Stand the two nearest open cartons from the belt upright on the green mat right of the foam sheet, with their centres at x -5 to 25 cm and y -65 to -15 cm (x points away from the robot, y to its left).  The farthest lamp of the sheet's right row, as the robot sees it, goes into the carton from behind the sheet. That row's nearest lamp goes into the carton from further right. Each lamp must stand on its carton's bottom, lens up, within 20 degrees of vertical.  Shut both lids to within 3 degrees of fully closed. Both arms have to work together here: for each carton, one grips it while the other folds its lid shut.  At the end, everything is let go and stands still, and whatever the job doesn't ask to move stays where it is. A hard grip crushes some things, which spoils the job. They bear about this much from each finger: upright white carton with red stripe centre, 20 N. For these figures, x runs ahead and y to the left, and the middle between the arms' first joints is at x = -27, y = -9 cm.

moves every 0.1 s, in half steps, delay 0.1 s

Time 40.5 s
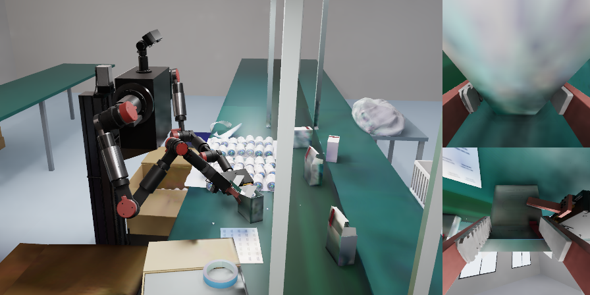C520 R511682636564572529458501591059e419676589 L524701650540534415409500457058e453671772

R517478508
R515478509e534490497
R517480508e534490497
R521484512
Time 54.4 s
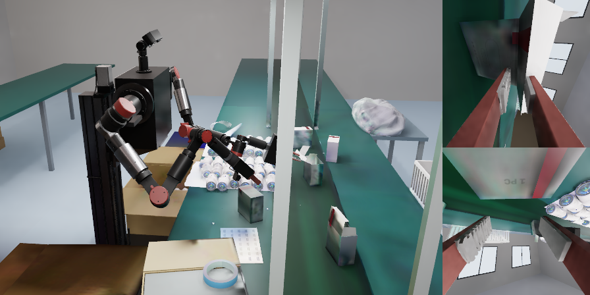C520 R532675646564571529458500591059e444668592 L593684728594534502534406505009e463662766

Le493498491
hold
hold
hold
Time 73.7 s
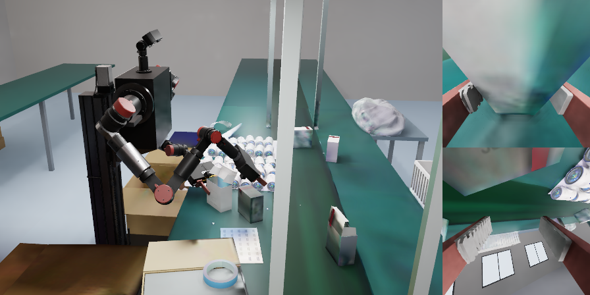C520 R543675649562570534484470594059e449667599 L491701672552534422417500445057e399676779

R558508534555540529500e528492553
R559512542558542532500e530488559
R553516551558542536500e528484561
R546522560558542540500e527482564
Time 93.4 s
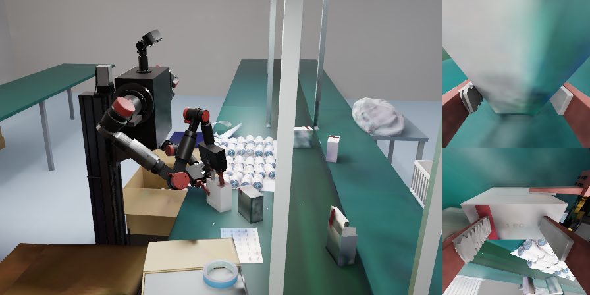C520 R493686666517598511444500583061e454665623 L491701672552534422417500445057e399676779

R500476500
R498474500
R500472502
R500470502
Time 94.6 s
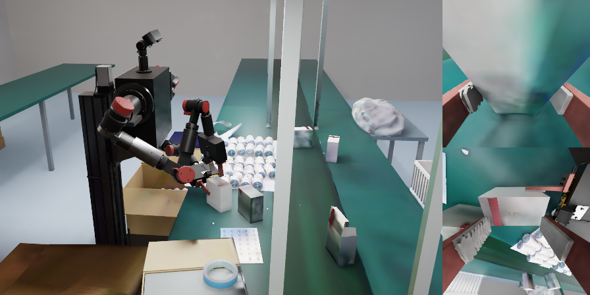C520 R493676666516598511444500583061e460661627 L491701672552534422417500445057e399676779

L500500500500500500513
L500500500500500500513
L500500500500500500507
hold
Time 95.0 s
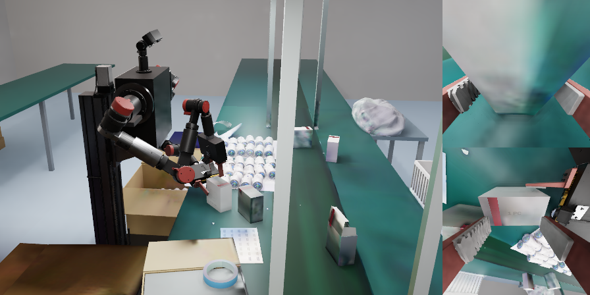C520 R493676666516598511444500583061e460661627 L491701672552534422417500445070e399676779

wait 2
L495494509
L490488517
L486486522
Re500500500 L491494513e493502513
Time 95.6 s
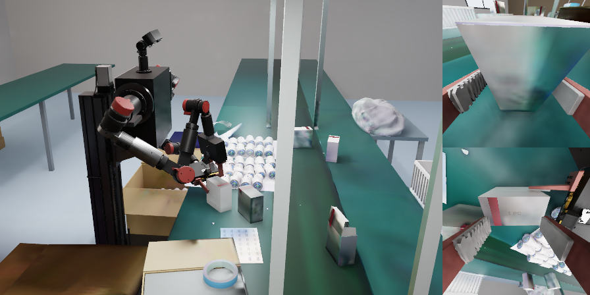C520 R493676666516598511444500583061e460661627 L490699675552534422417500444070e398676781

L491494511
L493492509
L496496504
hold
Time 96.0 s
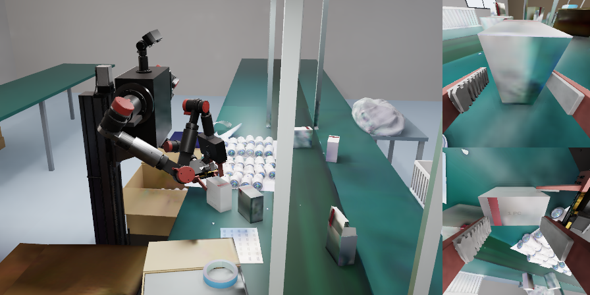C520 R493676666516598511444500583061e460661627 L489698677552534422417500444070e397676783

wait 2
L496500504
L495500509
L495502509
L495500507
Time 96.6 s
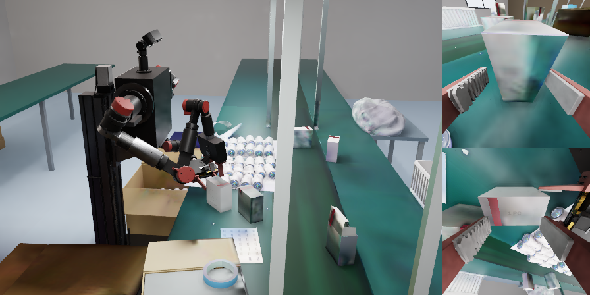C520 R493676666516598511444500583061e460661627 L488698678552534422417500444070e396676784

L495500507
L495500507
L495500507
L495500507
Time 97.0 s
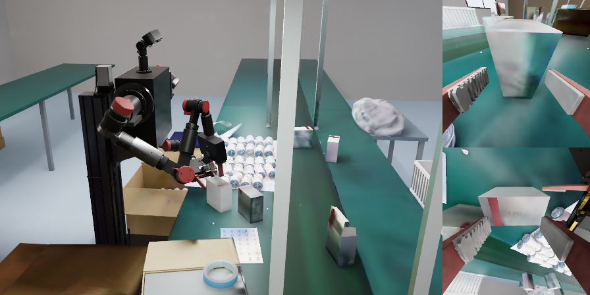C520 R493676666516598511444500583061e460661627 L487698679552534422417500444070e395676786

L495502507
L495502507
L495500509
L497500508
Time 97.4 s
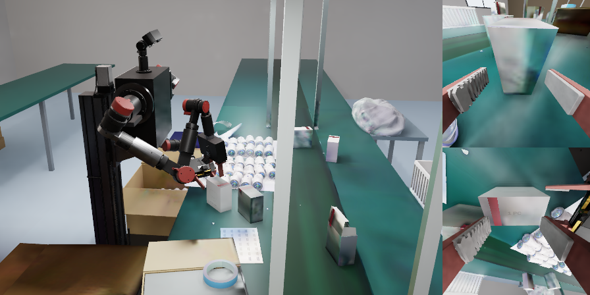C520 R493676666516598511444500583061e460661627 L486698681552534422417500444070e394676787

L497500506e488494497
L496500504e487494495
hold
hold
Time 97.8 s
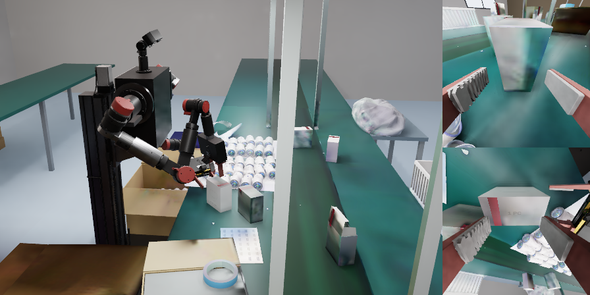C520 R493676666516598511444500583061e460661627 L485698682552534422417500445070e392676787

hold
hold
hold
hold
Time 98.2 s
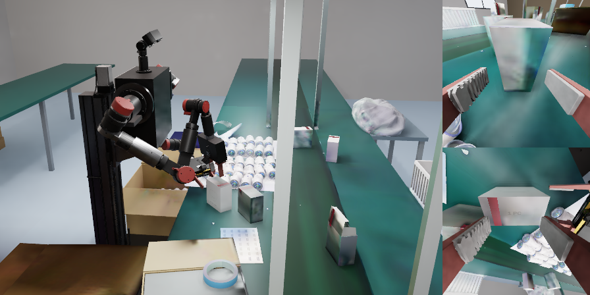C520 R493676666516598511444500583061e460661627 L485698682552534422417500445070e392676787

hold
hold
hold
hold
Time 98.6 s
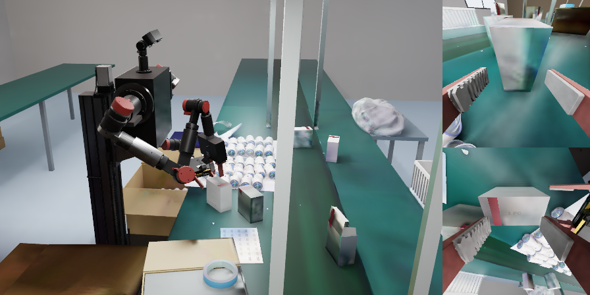C520 R493676666516598511444500583061e460661627 L485698682552534422417500445070e392676787

hold
hold
hold
hold
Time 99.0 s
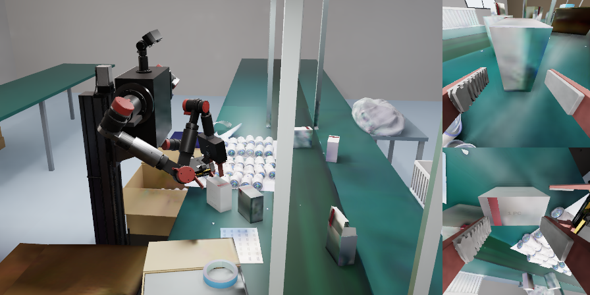C520 R493676666516598511444500583061e460661627 L485698682552534422417500445070e392676787

done
